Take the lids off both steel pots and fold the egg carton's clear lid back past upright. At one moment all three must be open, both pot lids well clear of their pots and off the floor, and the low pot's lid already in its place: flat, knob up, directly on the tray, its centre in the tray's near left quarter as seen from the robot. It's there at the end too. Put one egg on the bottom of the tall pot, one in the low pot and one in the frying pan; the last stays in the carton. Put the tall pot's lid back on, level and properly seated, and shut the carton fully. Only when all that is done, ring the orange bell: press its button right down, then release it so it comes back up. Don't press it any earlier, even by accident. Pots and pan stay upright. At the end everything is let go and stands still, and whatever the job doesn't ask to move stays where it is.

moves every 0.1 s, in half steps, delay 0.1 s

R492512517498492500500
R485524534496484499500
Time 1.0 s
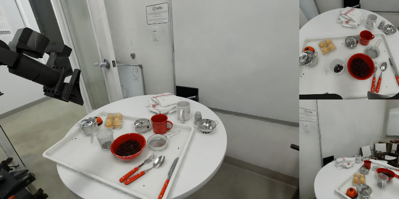C525 R429559382537568563586501449075

R476540555494472499492
R472560569490464501492
R475564561488468502500
R475568563486466502496
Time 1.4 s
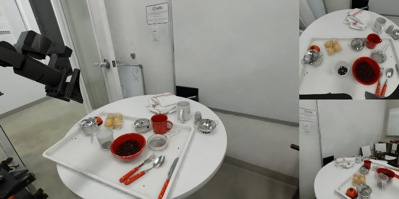C525 R426562389530568567591500458066

R471566565488464500494
R473562565488464500500
R470560568490462501496
R472558573492460499495
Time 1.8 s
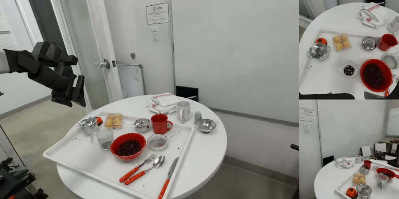C525 R422570398519573566596499473059

R472552569494462499500
R470556570492460499496
R468560572490460501494
R470556567490462501500
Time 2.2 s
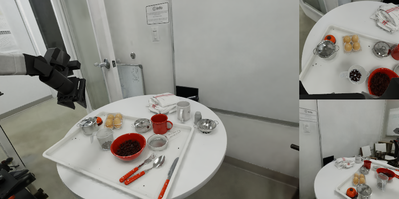C525 R418577408508575566599498490051

R468562566490460501496
R465568564488460500494
R468564558490462501500
R463570559488460500496
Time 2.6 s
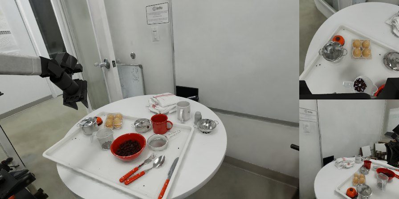C525 R414584421496577564599497510047

R464574557486460500494
R466570554486462502500
R461576547484460502496
R458584541479460503494
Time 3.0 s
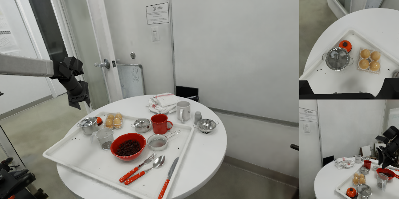C525 R410590433487577563596495526036

R459582531477462503500
R458586524475464505496
R462582513473466504495
R465578507475470505500
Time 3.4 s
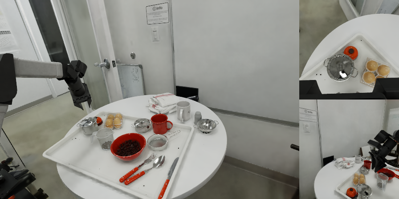C525 R407596443479579558591494541029

R468574498475474505500
R470570486475478505500
R474566484475482505500
R476564483477484505500
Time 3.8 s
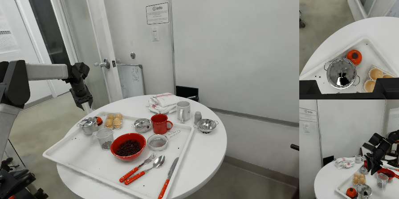C525 R405599447474580554587495550031

R478564485477486505500
R476564483477486505500
R476564483477486505500
R476566481477486505500
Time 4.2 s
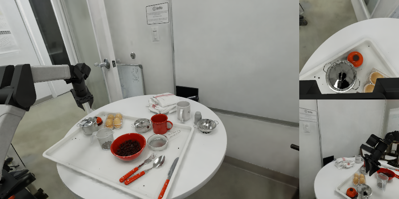C525 R404601450472581552584495553031

R479562477479488505500
R480560473479490505500
R482556469479492505500
R484554473481494505500
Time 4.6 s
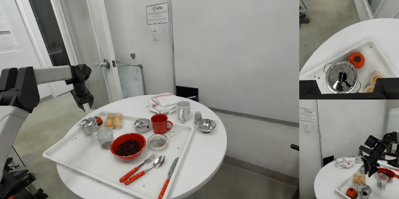C525 R404602450471582550583495556031

R484552473481494505500
R484554473481494505500
R485548476483496506500
R489532480487496504500
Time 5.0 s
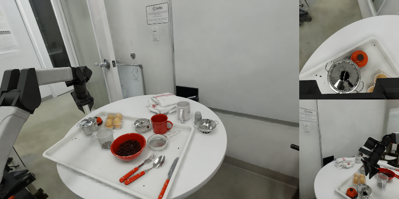C525 R402607448469584545582500558031

R493510491
hold
R501492504
R503494507
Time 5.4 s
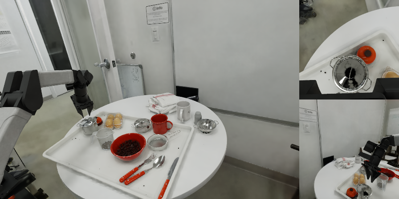C525 R401609446467585541581503559031

R503494505
R501494504
R501496504
R501496504
R501496504
R501496504
R501498504
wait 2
R494506515502510498500
R486516526502518498500
R480526542503530496500
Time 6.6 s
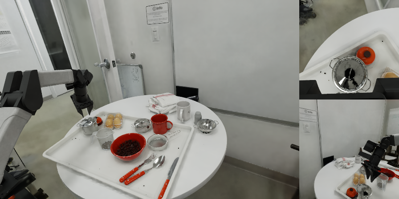C525 R400609447467584543582503557031

R481536550503536494500
R488538545501536494500
R499542532499532496500
R509538523499528496500
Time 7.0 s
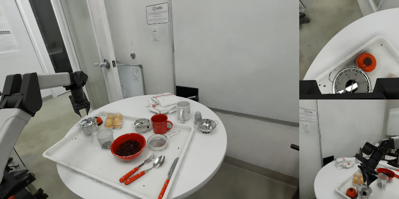C525 R395612453472585546587502549031

R511534520499524496500
R512530516499520496500
R510528512499514496500
R507528507499510496500
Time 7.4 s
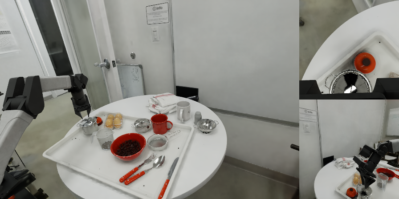C525 R395616455477585547591503541031

R506528503499508496500
R506532503496508497500
R506534501496506497500
R507534497494506497500
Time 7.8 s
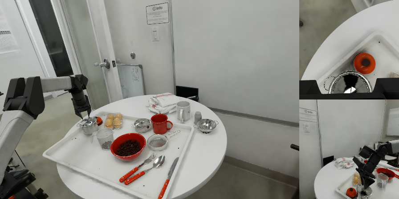C525 R395618455477585547592503540031

R507526497496506497500
R506518499499506496500
R506516501499506496500
R506516499499506496500
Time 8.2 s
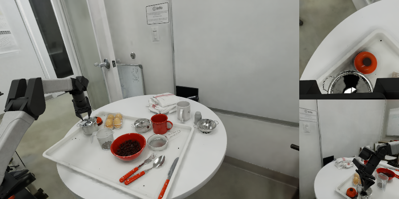C525 R395619455477586546592503540031

R506516499496506497500
R505516497496504497500
R503516496
R503512496
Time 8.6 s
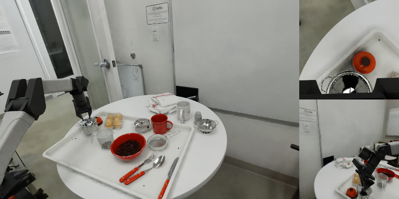C525 R396620455479586546592502538031

R500506498
hold
hold
hold
R500500500500500500469
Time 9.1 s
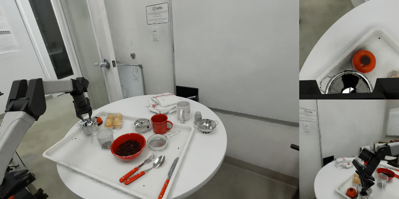C525 R396621455480587546593502538031

R500500500500500500469
R500500500500500500483
hold
hold
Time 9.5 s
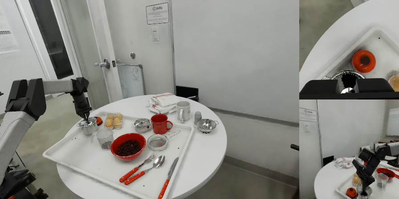C525 R396621455480587546593502537002

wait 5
R499476504504500501498
R501452510510500499498
R502422512514500498498
R502392516518500499498
R497374508516502498498
R494356497516506498498
R487366480512510498499
R481386465510512499499
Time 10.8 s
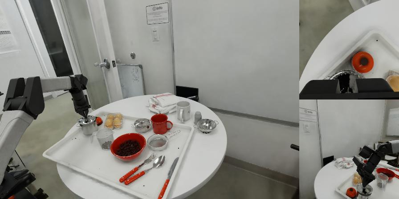C525 R395613455481585549593500536002

R477424448506514499499
R475452448506516499499
R475466446506520499499
R477462450510522499499
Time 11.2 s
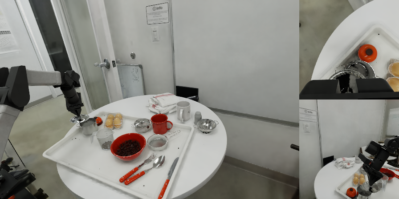C525 R390612443484588545595503530002

R474452452514524498499
R472444454518526499499
R483438479520520499499
R481444477520522499499
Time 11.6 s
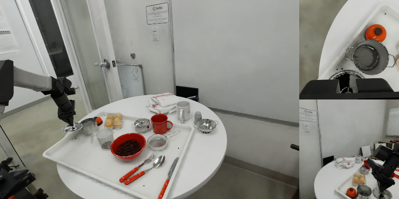C525 R386613432488590542598503521002

R482454471518524499499
R483462461514522498499
R481480463512520500499
R482496471516518500499
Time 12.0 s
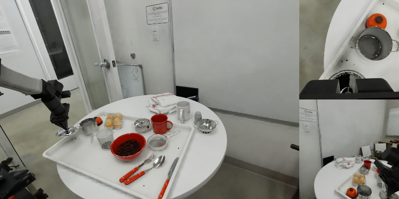C525 R381614423493590544599502512002

R489496480516516500499
R493508493514512500499
R496514514518510501499
R501524524520506501499
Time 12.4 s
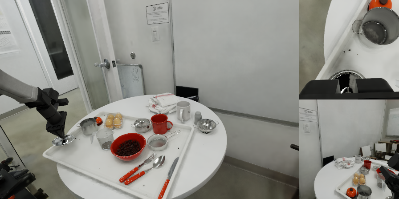C525 R379621417496590543600502506002

R501538518516504500499
R502538512510502499499
R503538508508502499499
R501532508506502499499
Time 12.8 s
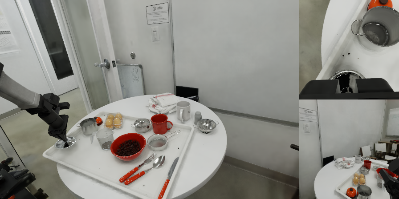C525 R379628419497588547600501505002

R501524508508502499499
R501520508506500499499
R501514504
R501512504
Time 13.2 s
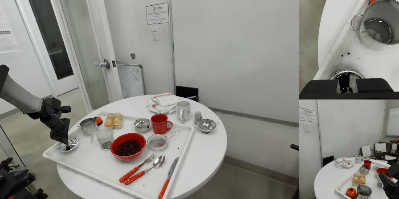C525 R380632420497587549600501504002

R504512503
R504514501
R505516497
R505514497
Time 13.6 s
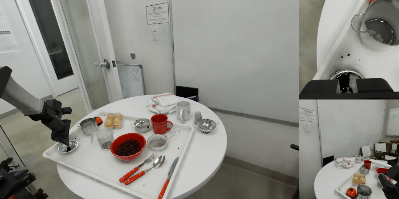C525 R379634420497587549600501504002

R505508497
R504502499
R504498499
R504498499
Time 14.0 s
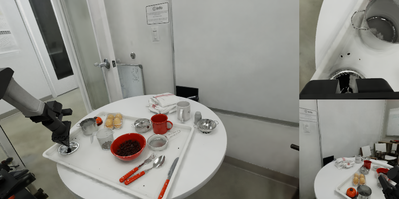C525 R379636420497587549600501504002

R505500497
R505498497
R504496499
R502496498
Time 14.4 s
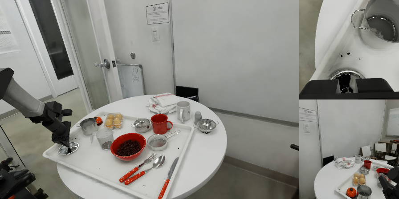C525 R380636420497587550600501504002

R502496498
R502496498
R502496498
R500496498
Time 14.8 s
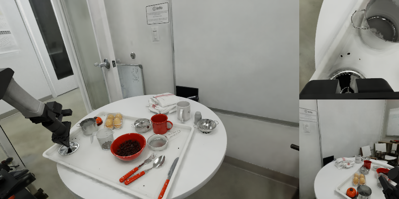C525 R380636420497587550600501505002

R500496498
R500496498
R500496498
R500496498
R500496498
R500496498
hold
R500496500
R500496502
R500496502
R498496502
R498496502
hold
R500496502500502502531
R500496502500502502531
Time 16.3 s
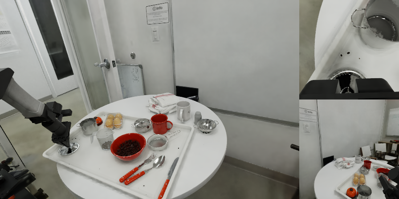C525 R380636420497587550600501505007

R500496502500502502525
R497496506
R497494506
R497494508
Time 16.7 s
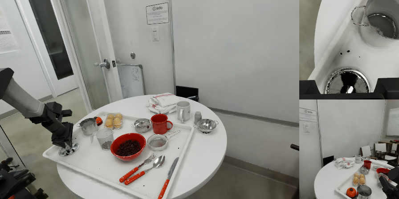C525 R380637419497587549600501504032

R499494508
R499496508
R499496506
R499496506
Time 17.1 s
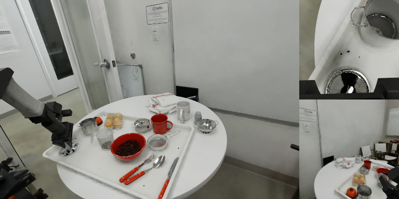C525 R380636419497587549600501504032

R499496506
R499498506
R499498506
R499498506
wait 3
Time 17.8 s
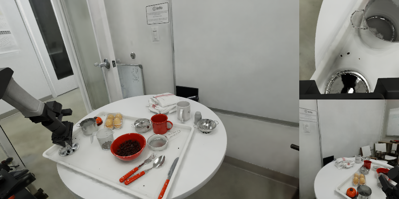C525 R380636420497587550600501504032

hold
R499478508506500499500
R499456518512500500500
R498426526518500501500
R500406528520500501500
R503390519514500500500
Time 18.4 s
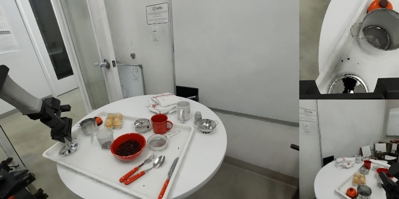C525 R379626424497582557600501504032

R509382505
R538412499498508500500
R566446493496512499500
R587482486492516499500
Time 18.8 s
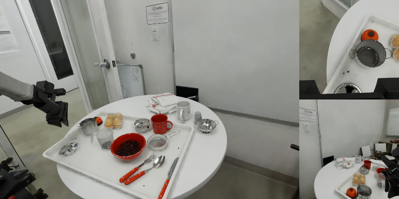C525 R381608429498577564600501502032

R596516479488518498500
R589522484490516499500
R585520496494514497500
R563520501496508497500
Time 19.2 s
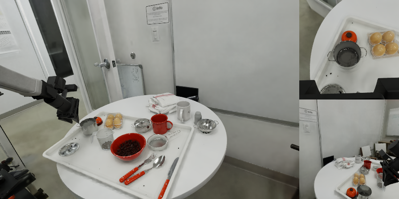C525 R398606428507577563599501488032

R564528503496508497500
R570538504494510499500
R584542508494512499500
R568544506494508499500
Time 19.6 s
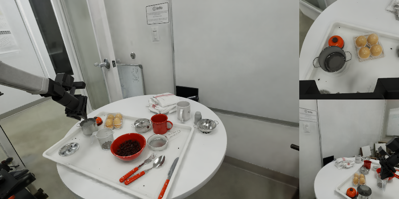C525 R410604430513576564598500480032

R568548504494508499500
R568548506496508499500
R579548513498512500500
R567544510498510500500
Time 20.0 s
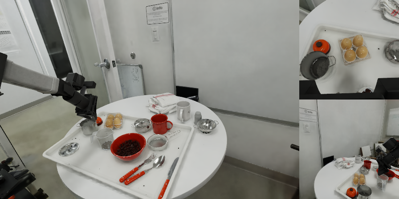C525 R421606430518576563596500473032

R573542512500510500500
R575540515500510500500
R584542520500512500500
R569544512500510500500
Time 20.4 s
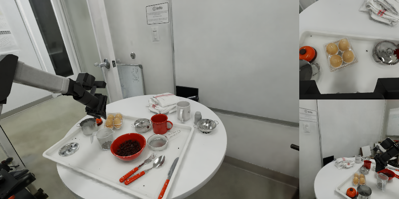C525 R431606432522575563594500466032

R570546508498510500500
R570550508498510500500
R583550514500514500500
R568550508498512502500
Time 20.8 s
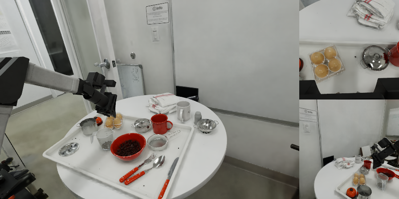C525 R445607434529573563591500458032

R570550504498512502500
R564550505496512501500
R562552505495512503500
R555558500493512503500
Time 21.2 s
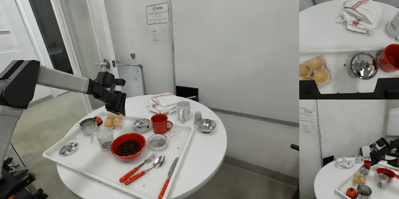C525 R456606437534570563588500453032

R540562489491510507500
R530566488489508507500
R524566487489506507500
R522564487489506507500
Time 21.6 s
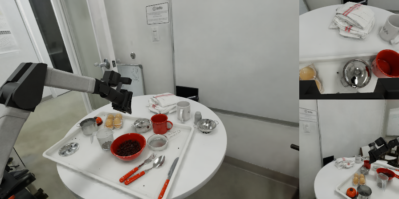C525 R462606438537568563586501450032

R520564487489506509500
R520564487489506509500
R518566486489506509500
R516568484489506509500
